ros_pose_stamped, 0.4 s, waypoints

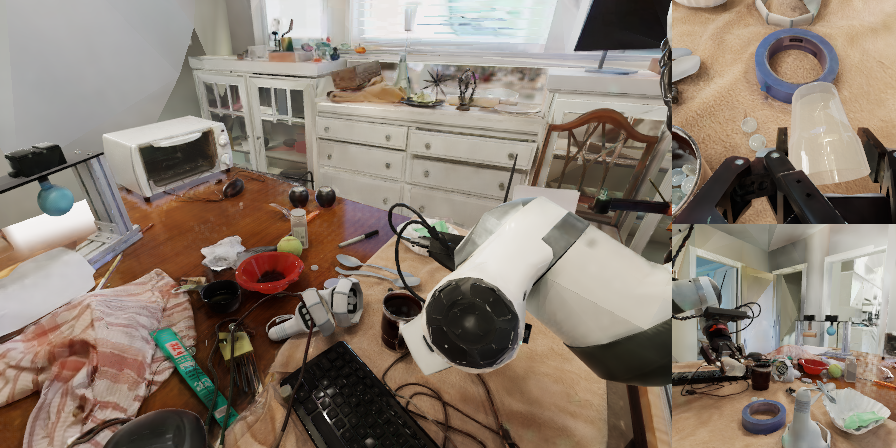R 383 62 98, 3 -75 -66, -100 -7 3, 50. Camera 362 531 528, 46 -72 -51, -85 -53 -1
pose: {position: {x: 0.3833, y: 0.0617, z: 0.0976}, orientation: {x: 0.669, y: -0.617, z: 0.292, w: 0.294}}
gripper: {position: 0.0505}

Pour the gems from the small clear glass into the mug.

pose: {position: {x: 0.3330, y: 0.0539, z: 0.0308}, orientation: {x: 0.727, y: -0.611, z: 0.234, w: 0.208}}
gripper: {position: 0.0107}
